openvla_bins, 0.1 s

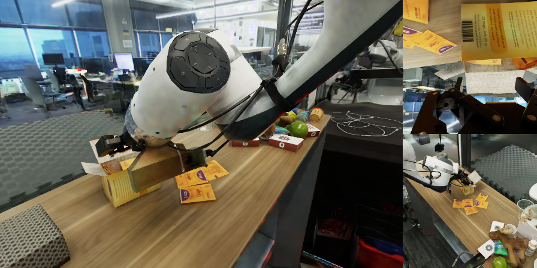R -167 34 487, -49 32 81, -80 21 -56, 83. Camera 313, -3 -92 -38

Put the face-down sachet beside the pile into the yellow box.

132 122 125 121 140 134 255
